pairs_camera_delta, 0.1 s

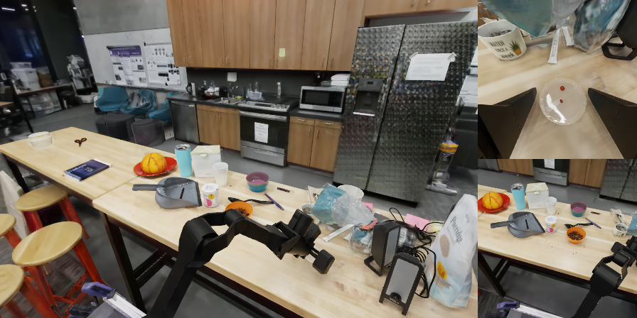R 261 314 808, 66 36 66, 56 34 -75, 83. Camera 660, -3 -91 -42

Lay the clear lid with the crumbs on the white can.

position x=+1 y=+12 z=+4 rotation rx=+0.0 ry=-0.3 rz=+0.2 grip=+2
